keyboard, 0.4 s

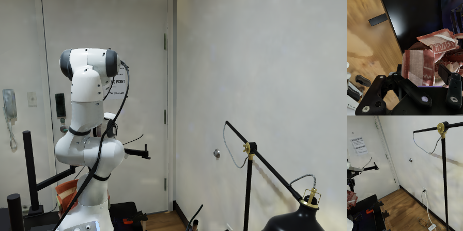R -350 748 1472, -12 90 -41, -8 -42 -90, 75. Camera 850, 0 26 96, 100 0 0

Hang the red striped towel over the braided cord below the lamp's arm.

> a1 f8 s4
